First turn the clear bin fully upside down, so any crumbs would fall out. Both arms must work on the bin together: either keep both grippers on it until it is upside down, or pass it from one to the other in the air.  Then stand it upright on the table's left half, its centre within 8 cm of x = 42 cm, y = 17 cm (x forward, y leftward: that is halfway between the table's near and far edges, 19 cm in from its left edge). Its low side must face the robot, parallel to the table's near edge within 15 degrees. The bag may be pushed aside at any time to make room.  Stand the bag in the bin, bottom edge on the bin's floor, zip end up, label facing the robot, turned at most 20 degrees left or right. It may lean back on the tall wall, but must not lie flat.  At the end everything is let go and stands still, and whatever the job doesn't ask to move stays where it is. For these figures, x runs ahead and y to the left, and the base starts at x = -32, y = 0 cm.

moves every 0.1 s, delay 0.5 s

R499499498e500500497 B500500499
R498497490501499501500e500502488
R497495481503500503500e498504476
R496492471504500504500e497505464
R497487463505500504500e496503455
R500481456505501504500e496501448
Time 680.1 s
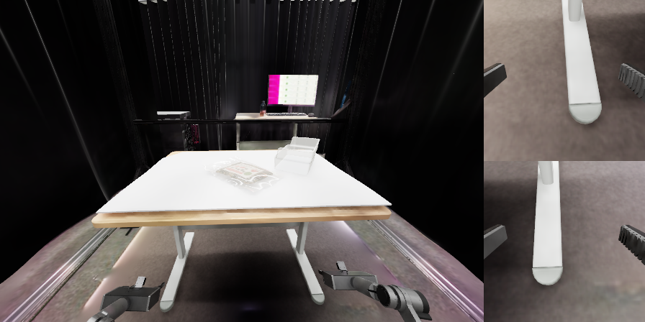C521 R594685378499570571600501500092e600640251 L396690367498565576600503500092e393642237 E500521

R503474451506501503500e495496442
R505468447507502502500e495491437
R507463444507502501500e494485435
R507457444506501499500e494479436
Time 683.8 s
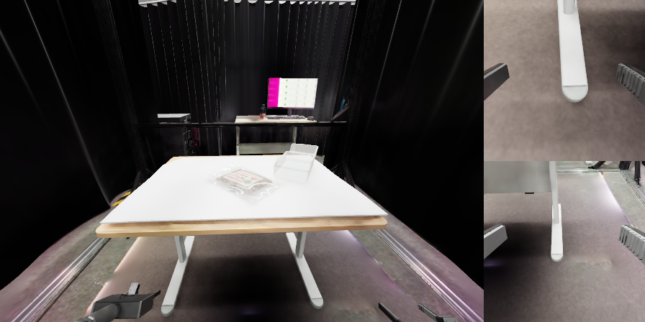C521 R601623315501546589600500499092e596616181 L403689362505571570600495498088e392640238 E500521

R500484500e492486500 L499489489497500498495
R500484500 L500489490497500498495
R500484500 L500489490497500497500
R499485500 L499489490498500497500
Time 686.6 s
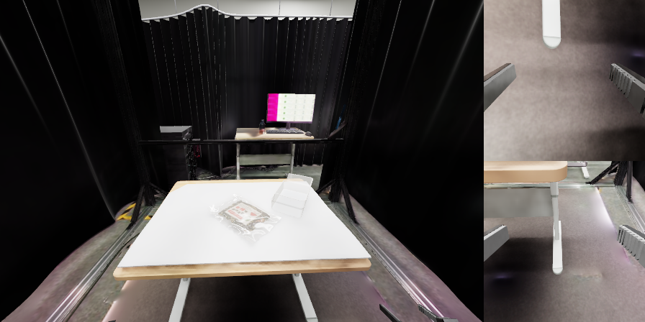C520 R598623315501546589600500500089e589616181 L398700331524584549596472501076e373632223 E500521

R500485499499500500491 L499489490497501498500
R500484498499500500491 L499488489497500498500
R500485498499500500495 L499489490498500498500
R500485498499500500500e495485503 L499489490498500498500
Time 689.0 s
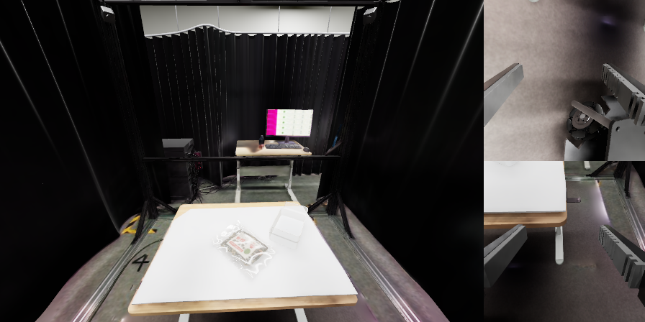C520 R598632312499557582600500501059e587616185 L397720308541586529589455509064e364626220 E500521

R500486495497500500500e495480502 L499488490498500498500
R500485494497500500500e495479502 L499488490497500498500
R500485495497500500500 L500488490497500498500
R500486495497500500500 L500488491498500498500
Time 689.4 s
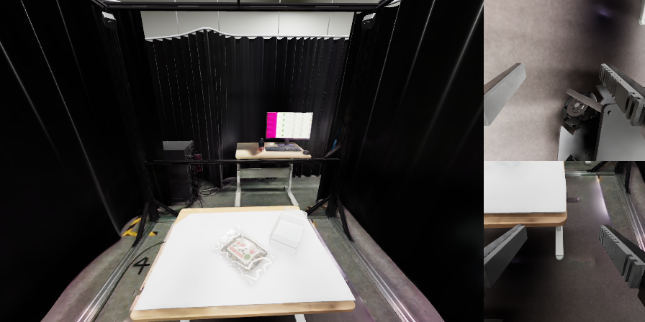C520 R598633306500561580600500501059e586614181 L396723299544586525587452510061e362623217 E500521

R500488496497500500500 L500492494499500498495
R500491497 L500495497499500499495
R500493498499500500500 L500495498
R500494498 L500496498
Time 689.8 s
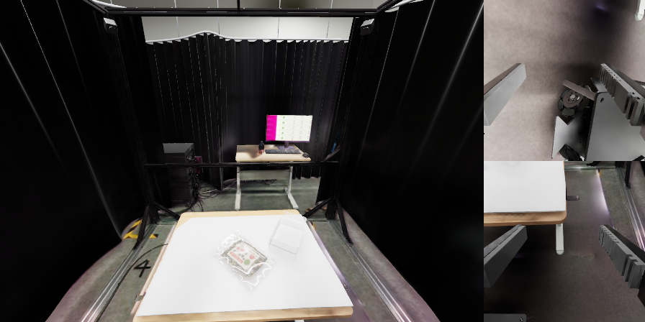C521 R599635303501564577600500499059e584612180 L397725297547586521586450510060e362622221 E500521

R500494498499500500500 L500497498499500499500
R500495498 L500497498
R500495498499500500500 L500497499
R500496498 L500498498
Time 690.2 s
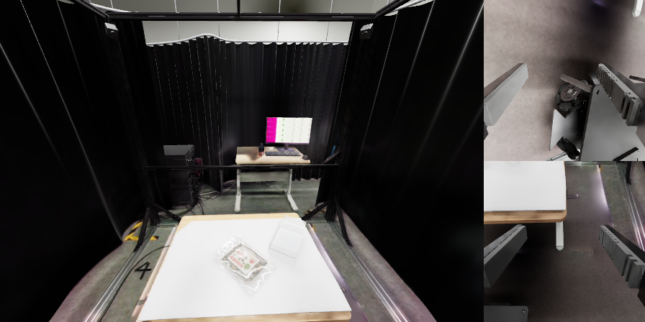C520 R601637299500567574600500500059e587612178 L398729291548585519585449512057e364622218 E500521

R500495498498501500500 L500497499
R500495498 L500498499
R500494499 L501496499499500499500
R500497499e505497500 L500498499
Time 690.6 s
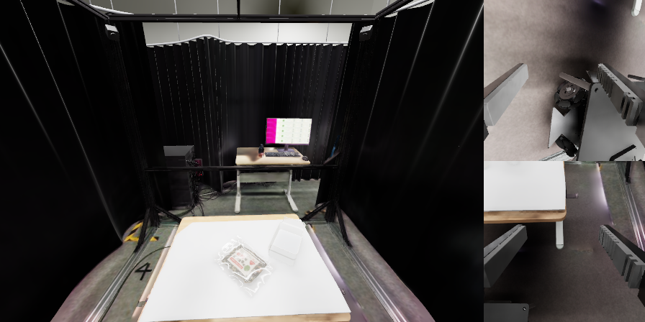C521 R596644302501568574600500499059e581619181 L393737294549585518585449512056e359629223 E500521

R500496499499500500500e506496501
R500496498
R500495498499500500500
R500496498e501497503
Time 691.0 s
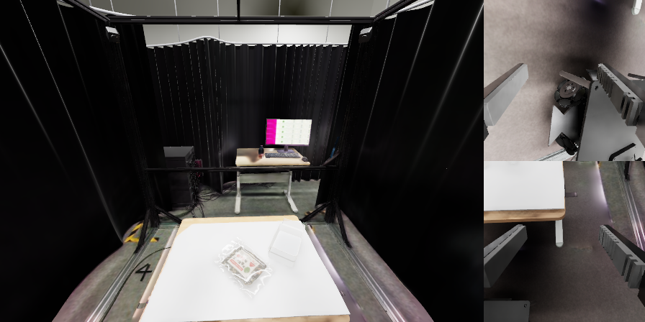C521 R600641304500569572600500499059e584615184 L396735294549585518585448513056e364625225 E500521

R500497500
hold
hold
hold
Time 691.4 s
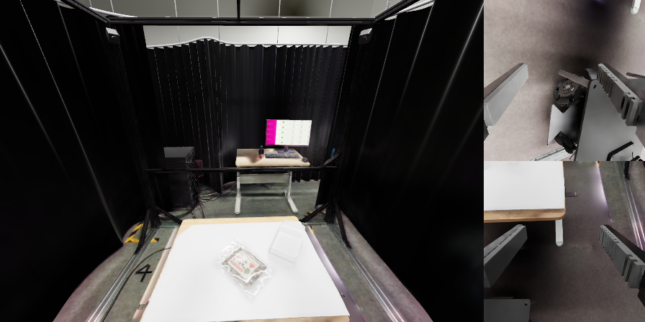C521 R600642303500570572600500500059e585615184 L396736294550585518584448513056e364626226 E500521

hold
L505495504501499498500e500500500
L519480516501495493500e501500500
L536460531502491485500e501500501
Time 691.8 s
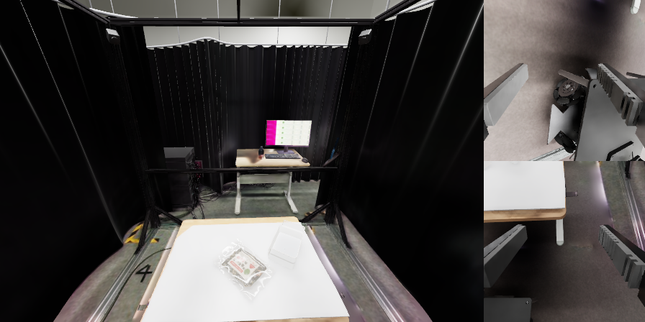C521 R599642305500570571600500499059e584614186 L395737296550585518584448513056e364626228 E500521

L550439541503489478500e501500502
L558418546502489473500e501500502
L562400543502491470500e501501502
L561385536502494468500e502501502
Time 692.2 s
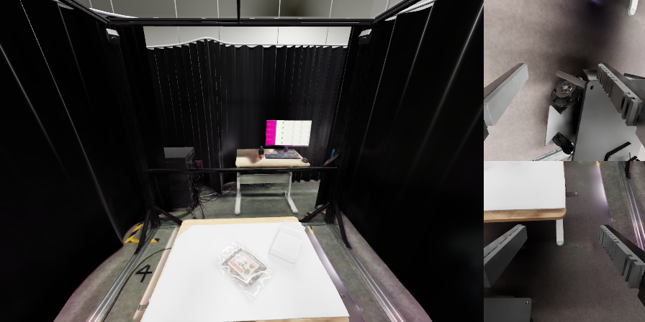C521 R599642305500570571600500499059e584614186 L398735298552583519583445514056e364626228 E500521

L556378523501498467500e502501502
L547379509501502468500e501501503
L538388496501505472500e501500502
L528404488501507477500e501500502
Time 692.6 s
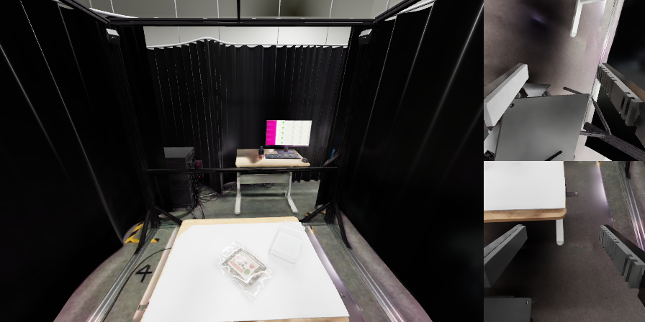C521 R599642305500570571600500499059e584614186 L420706315573561531556421524056e364626229 E500521

L518428486501507484500e501500502
L510458491500504491500e501500501
L503485496500501496500e500500500
L500497499
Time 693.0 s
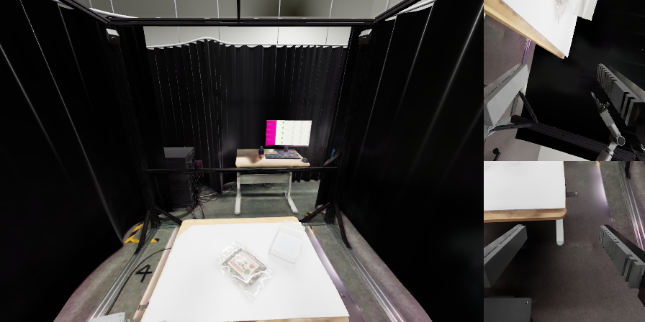C521 R599642305500570571600500499059e584614186 L443655323592520533513404524056e365627229 E500521

hold
hold
hold
E500656
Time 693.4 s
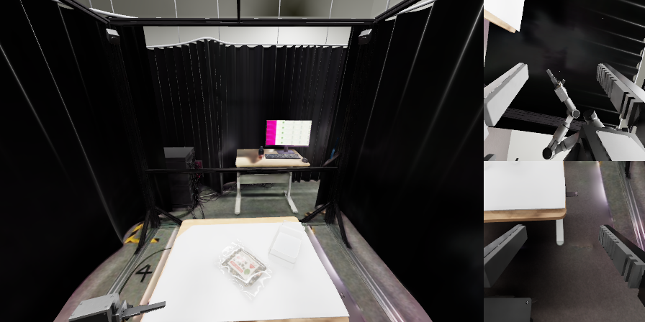C521 R599642305500570571600500499059e584614186 L450629319597500526494403523056e365627230 E500521

E500656
E500613
E500543
E500507
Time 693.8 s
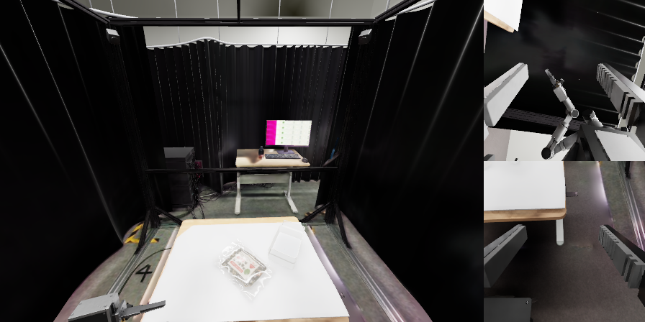C521 R599642305500570571600500499059e584614186 L450629319597500526494403522056e365627230 E500525

hold
hold
B505501500
B510502500
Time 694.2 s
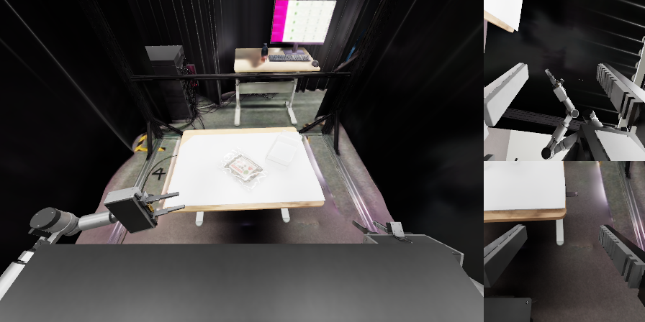C550 R598636297500570571600500500059e584609178 L449624311596500526494403522056e365622221 E500551

B515503500
B518503500
B518504500
B518504500
B518504500
B518504500
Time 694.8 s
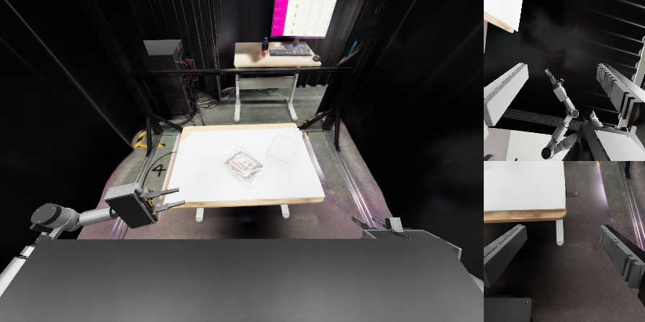C552 R598636298500570571600500500059e584609179 L449623311596500526494403522056e365621221 E500552

B518504500
B518504500
B518504500
B518504500
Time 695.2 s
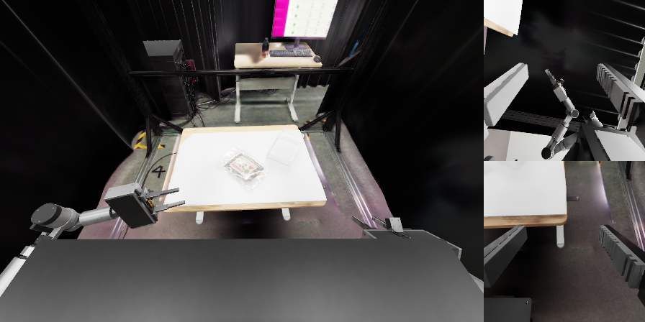C552 R600638297500570571600500499059e585610178 L451625311597500526494403522056e366623222 E500552

B518504500
B518504500
B518504500
B518504500
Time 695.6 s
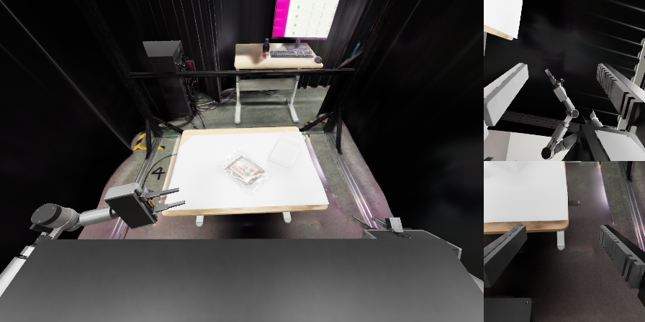C552 R599637299499570571600500501059e587610180 L450624310596500528493403522056e367622219 E500552

B518504500
B518504500
B518504500
B518504500
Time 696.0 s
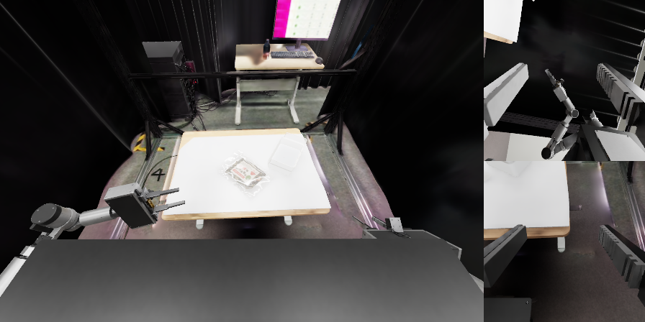C552 R601635294501570571600500499059e586608175 L452622309597500525494403522056e367620220 E500552

B518504500
B518504500
B518504500
B518504500
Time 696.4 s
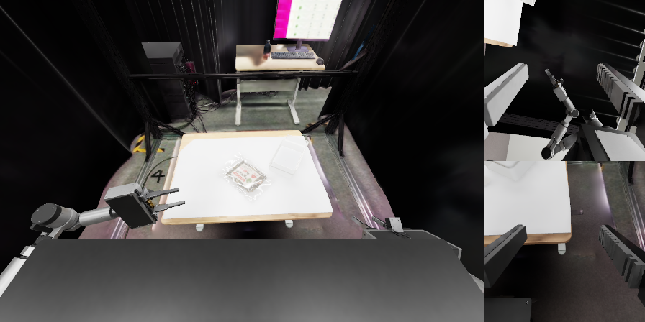C552 R599640293500570571600500499059e584613174 L450627308597500526494403522056e365625218 E500552

B518503500
B518503500
B518504500
B518504500
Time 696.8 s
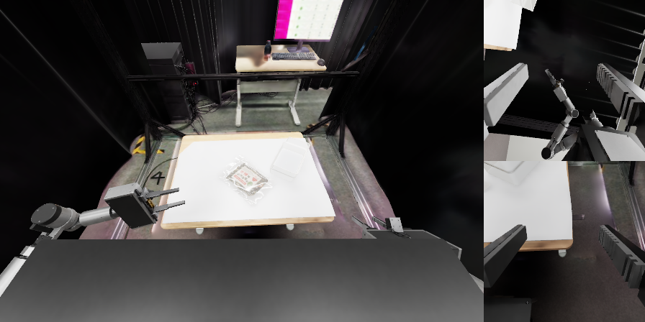C552 R598637298500570571600500500059e584610179 L449624311597500526494403522056e364622222 E500552

B518504500
B518504500
B518504500
B518504500
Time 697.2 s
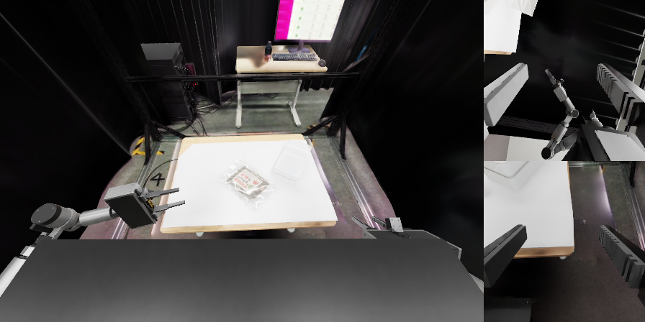C552 R598637298500570571600500500059e583609179 L449624312597500526494403522056e364622223 E500552

B518504500
B518504500
B518504500
B518504500
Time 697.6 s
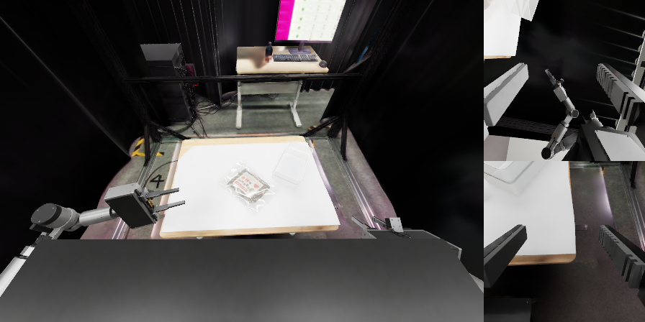C552 R600637301500570571600500500059e586610182 L451624314596500526494403522056e367622224 E500552

B518504500
B518504500
B518504500
B518504500
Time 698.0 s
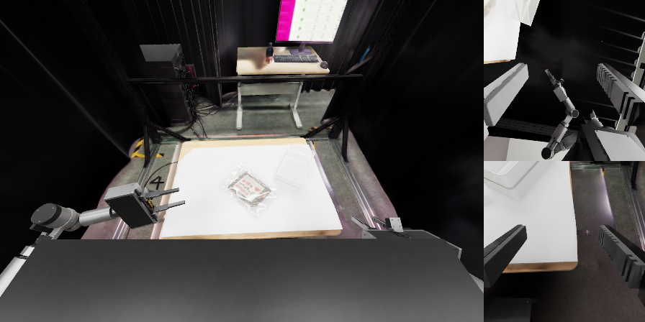C552 R597635300500570571600500499059e582608181 L448622314597500526494403522056e363620226 E500552

B518504500
B518504500
B518504500
B518504500
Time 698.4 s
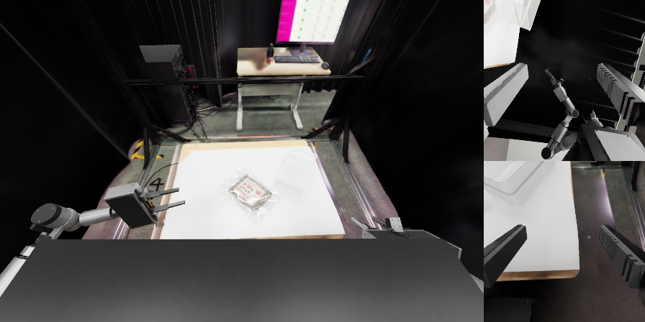C551 R599636295501570571600500498059e583608177 L450623311597500525494403522056e364621222 E500552

B518504500
B518504500
B518504500
B518504500
